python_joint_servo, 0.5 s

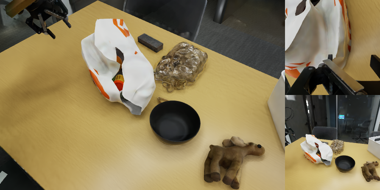R joints 12 2 24 -115 -36 114 -5, 524 240 223, 31 -38 -87, -76 45 -47, 68. Camera 138 -466 735, 51 42 -75, 65 -76 1
arm.servo_j([0.211, 0.034, 0.426, -2.005, -0.621, 1.987, -0.089])
arm.gripper.move(0.068)

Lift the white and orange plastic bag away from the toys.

arm.servo_j([0.184, 0.119, 0.385, -2.022, -0.684, 2.058, -0.019])
